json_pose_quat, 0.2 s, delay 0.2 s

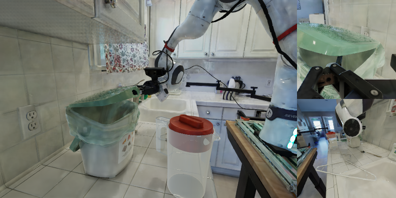R 632 4 253, 59 80 -5, 80 -60 -2, 81. Camera 390 622 370, 22 -95 -22, -97 -23 1
{"arm": {"position": [0.632, 0.004, 0.253], "rotation": [0.315, -0.652, -0.320, -0.611], "gripper": 0.081}}

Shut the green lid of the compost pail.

{"arm": {"position": [0.624, 0.003, 0.202], "rotation": [0.299, -0.676, -0.347, -0.578], "gripper": 0.084}}
